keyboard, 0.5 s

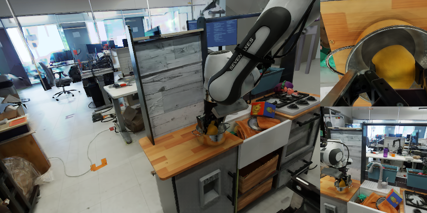R 170 398 609, -6 99 15, -93 -1 -36, 56. Camera 440, -6 37 93, 99 15 0

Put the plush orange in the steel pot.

> f1 x41
